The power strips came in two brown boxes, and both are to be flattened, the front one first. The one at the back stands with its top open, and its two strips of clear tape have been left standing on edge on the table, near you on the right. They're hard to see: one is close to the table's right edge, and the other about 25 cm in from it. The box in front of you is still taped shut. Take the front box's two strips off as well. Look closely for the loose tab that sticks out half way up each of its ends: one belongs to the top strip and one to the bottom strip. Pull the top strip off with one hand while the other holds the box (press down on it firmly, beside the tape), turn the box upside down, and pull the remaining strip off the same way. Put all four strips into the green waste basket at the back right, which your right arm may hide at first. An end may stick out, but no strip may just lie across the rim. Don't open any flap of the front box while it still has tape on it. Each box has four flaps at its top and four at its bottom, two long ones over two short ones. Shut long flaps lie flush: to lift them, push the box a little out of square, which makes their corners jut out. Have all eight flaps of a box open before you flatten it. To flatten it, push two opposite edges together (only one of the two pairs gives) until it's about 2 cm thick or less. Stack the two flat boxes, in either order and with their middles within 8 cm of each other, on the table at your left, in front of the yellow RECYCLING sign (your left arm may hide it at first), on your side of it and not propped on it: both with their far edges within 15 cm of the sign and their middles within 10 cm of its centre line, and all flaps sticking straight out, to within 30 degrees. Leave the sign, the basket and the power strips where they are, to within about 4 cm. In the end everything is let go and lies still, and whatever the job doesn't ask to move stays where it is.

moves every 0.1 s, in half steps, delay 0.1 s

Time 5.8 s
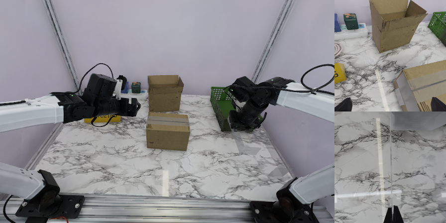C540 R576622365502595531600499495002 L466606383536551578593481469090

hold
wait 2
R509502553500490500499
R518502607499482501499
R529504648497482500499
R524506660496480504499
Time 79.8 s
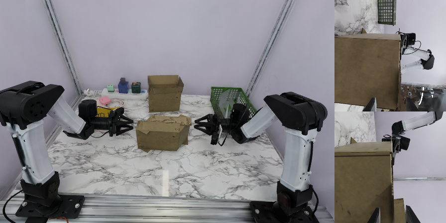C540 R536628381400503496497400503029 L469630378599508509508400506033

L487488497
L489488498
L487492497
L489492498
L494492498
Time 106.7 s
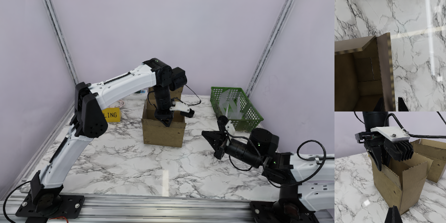C540 R538613353423509563563497578000 L507623370521598499486502401022

R512488513500512506500 L499554501493496507500
R509486511500510506500 L499558501493496507500
R506486508502506504500 L500550500495496506500
R503488503 L503542503496496504500
R500490500 L501538501497496503500
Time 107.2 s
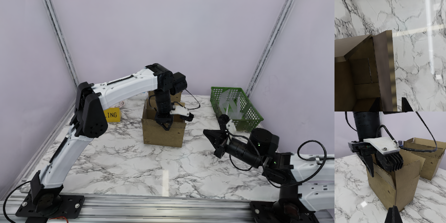C540 R539613355426508567567498574000 L507628371519598498486501401022

R500492500 L501534501497496503500
R497494500 L499532499496496504500
R497496500 L499518499
R497496500 L497516500497496503500
L496516499497496503500
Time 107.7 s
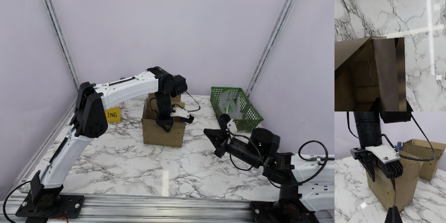C540 R540612355426508567567498574000 L508631371519598498486501401022

R497496500 L494516498496496504500
L494514498496496504500
L497510497
L497508497
L497508497
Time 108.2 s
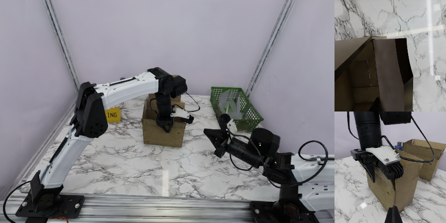C540 R540612355426508567567498574000 L507631371518598498488500401022

L496508499
L497508497
L497508497
L497508497
L497508500
L499508499
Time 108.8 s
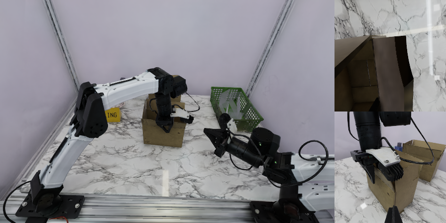C540 R539612355426507567567498574000 L507631371518598498488500401022

L499508499
L500506500
hold
L500502500500500500477
L500502500500500500477
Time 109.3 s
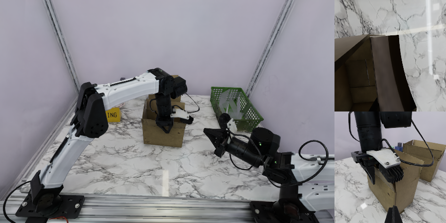C540 R539612355426507567567498574000 L507632371517598498489500401018

L503504497499502499487
L503508497
L503508497
L503508497
L505482494496504496498
L508456491494506492498
L504426493494506479498
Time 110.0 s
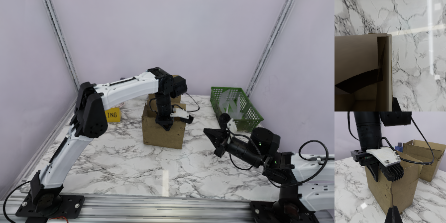C540 R539612355426507567567498574000 L507631371517599498488500401002

L500398494492504466498
L487376494494504455498
L480354490492502445498
L468346491498500445498
L469342499507498447498
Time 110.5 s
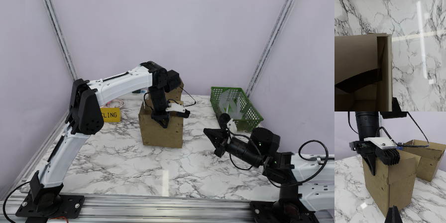C540 R539612355426507567567498574000 L503623370529595488489491401002

L483370504512498457498
L496402504512500468498
L507430501511502475498
L510444501512504481498
L507444501510504482498
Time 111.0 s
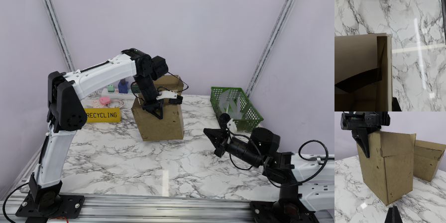C540 R539612355426507567567498574000 L500614370540591489490492401002

L507440504513502482498
L507440504513502482498
L504444504513500485498
L503458505509500490498
L503480505505500494498
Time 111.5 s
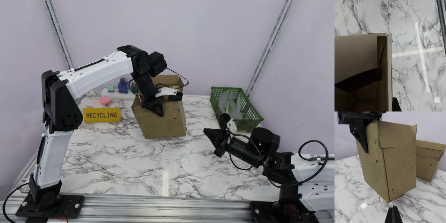C540 R539612355426507567567498574000 L500607370546588493488498401002

L503500508
L500512506
L500512503
L501512501
L501512501
L501512501
L501512501
L501510501
L501512501
L501510501
L501510501
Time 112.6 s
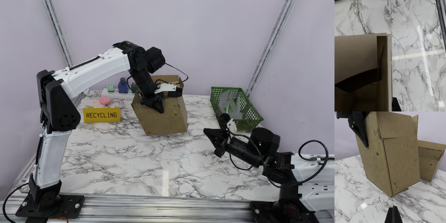C540 R539612355426507567567498574000 L501606370547588494488499401002

L500506500
hold
hold
hold
R511488521508534515500 L509474511474478475498
R522474541513568530500 L520448523449456449498
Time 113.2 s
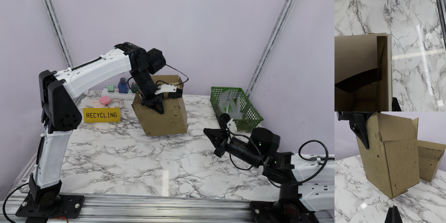C540 R539612356427507568568498574000 L501606371548588493489498401002

R517496541515582529500 L510436541432440435498
R515512537510584528500 L495432551426434432498
R500522530508572521500 L484418545429436432498
R480514520510558519500 L483400541436440427498
R487500512508540518500 L478394537440442426498
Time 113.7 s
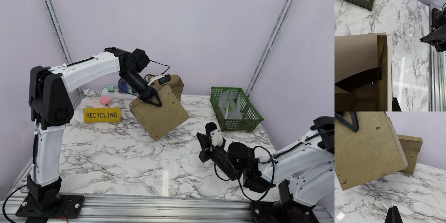C540 R533623360454504589589494546000 L498603383577563489524457413002

R506492508505528515500 L474396538441442424498
R524478506504520517500 L465408536443444426498
R523478504502514513500 L460418534443444426498
R516484500502508510500 L453432526442444427498
R513488498501506508500 L447440520442444427498
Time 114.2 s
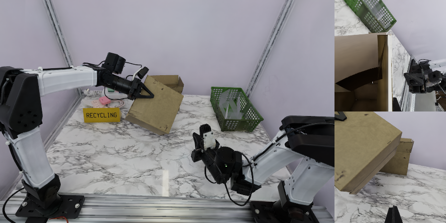C540 R532623361463500593593496537000 L489599390594532508532419450002

R477492496500506506500 L443454516440440426498
R441498491499506501500 L436464515439436424498
R414498488 L439490502442440436498
R410514490498500493500 L444508491446446447498
R437528493498500487500 L463488494468462461498
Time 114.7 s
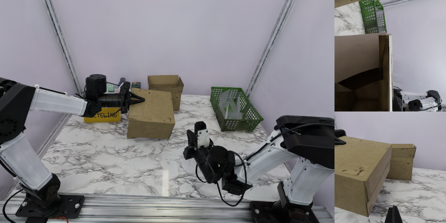C540 R521618360466496594594504534000 L479608389594513532514401499002

R456530496498500487500 L476462503488474471498
R474528496498500487500 L486444509504482480498
R484524497498498487500 L490450505510488485498
R493524496498498487500 L492462501509490490498
R494526498498498487500 L493470499507492493498
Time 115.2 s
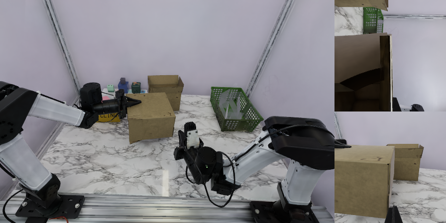C540 R517619359466496594594504534000 L477606390592506539504400507002

R494526498498498487500 L493478499507494495498
R494526498498498487500 L496484499505496497498
R494522498498498487500 L499496499
R496516499498498490500 L500506500
R497508497 L500508500
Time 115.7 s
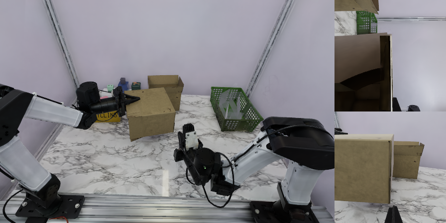C540 R516622359466499594594499534000 L476603389591502542501400504002

L501504501
L501504501
R497496500 L503504500
R497496500 L501504501
R499496501 L501504501
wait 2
R474504514500496503500
R449510527500494503500
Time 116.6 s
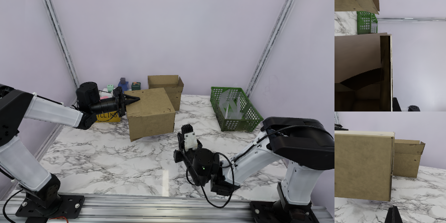C540 R516622359466499594594498534000 L476603389591502542501400504002

R444512530500494503500
R455512533501494501500
R475508534
R481502542
R482498551
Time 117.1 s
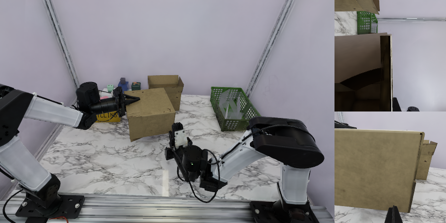C540 R507624364463498593593500537000 L476603389591503542501400504002

R482496556
R484500558
R482502556
R482500559 L503500497
R487500542 L502498494
